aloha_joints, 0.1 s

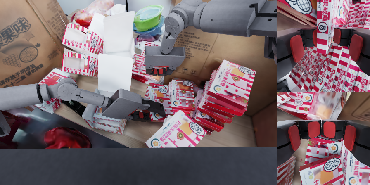R joints 1 105 138 30 -71 55 50, 720 -119 181, 40 -3 -92, -8 -100 0, 1. L joints 24 68 4 -85 80 -28 131, 446 -99 149, 7 -80 -60, -1 -60 80, 26. Torso joints 582. Base. Head 0 54. Camera 137 0 801, 58 1 -82, -1 -100 -1
[0.424, 1.186, 0.065, -1.488, 1.393, -0.489, 2.282, 0.24, 0.014, 1.825, 2.414, 0.516, -1.232, 0.953, 0.878, 0.01, 0.582, 0.000, 0.000, 0.000, 0.000, 0.949]

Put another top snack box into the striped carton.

[0.393, 1.192, 0.065, -1.501, 1.405, -0.491, 2.228, 0.07, 0.014, 1.825, 2.414, 0.516, -1.232, 0.953, 0.878, 0.00, 0.582, 0.000, 0.000, 0.000, 0.000, 0.947]
